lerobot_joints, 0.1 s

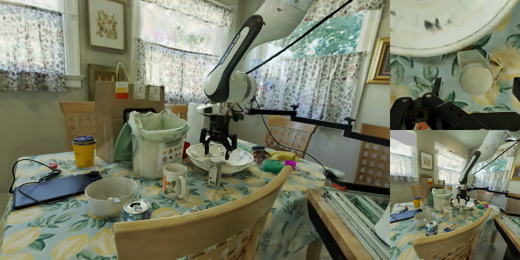R joints -15 26 -20 -124 18 147 -114, 451 -324 117, -1 0 -100, -91 41 1, 87. Camera 424 453 384, 15 -97 -21, -98 -17 7
{"j1.pos": -14.7, "j2.pos": 26.0, "j3.pos": -20.0, "j4.pos": -124.5, "j5.pos": 17.5, "j6.pos": 147.4, "j7.pos": -114.0, "grip.pos": 100}

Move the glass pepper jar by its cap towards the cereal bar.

{"j1.pos": -15.4, "j2.pos": 28.8, "j3.pos": -18.6, "j4.pos": -124.6, "j5.pos": 19.4, "j6.pos": 150.2, "j7.pos": -115.0, "grip.pos": 100}
